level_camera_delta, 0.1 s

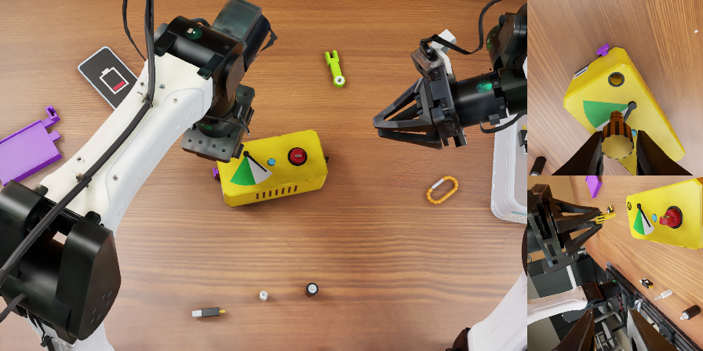R 165 695 296, -90 43 -10, 44 89 -10, 20. L -39 764 298, 8 100 1, 33 -3 94, 18. Camera 906, 1 95 31, 100 -1 0

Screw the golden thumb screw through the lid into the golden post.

R506499492528488497499 L492526511499495510482
